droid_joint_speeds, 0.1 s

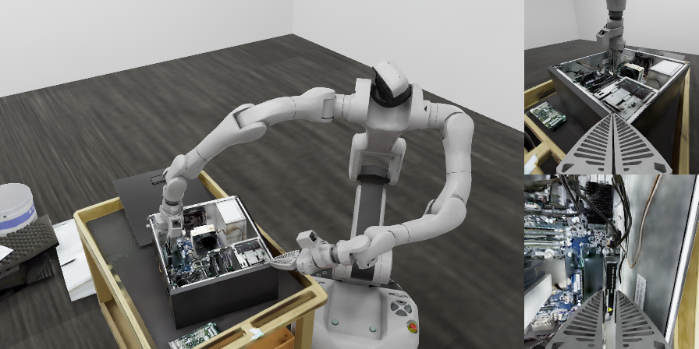R joints 56 -41 139 -67 109 13 31, 303 -762 101, -2 -22 -98, 57 -80 17, 19. L joints 10 9 61 -80 -15 25 -51, 394 -322 197, -17 -85 -50, -98 19 0, 0. Base. Head -53 44. Camera 1517 -111 1347, -81 -18 -56, -22 98 0

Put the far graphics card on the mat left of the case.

[-0.01, 0.00, -0.02, 0.02, -0.03, 0.04, 0.02, 1.00, 0.00, 0.00, 0.00, 0.00, 0.00, 0.00, 0.00, 1.00, 0.000, 0.000, 0.00, 0.00, 0.00]
